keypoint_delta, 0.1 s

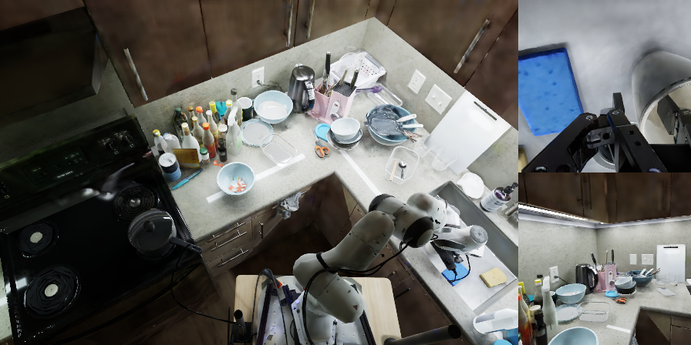R 871 1534 510, 10 99 12, -40 -7 91, 38. Camera 1456, 0 85 53, 100 0 0

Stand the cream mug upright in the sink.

R501498500499499505503500497
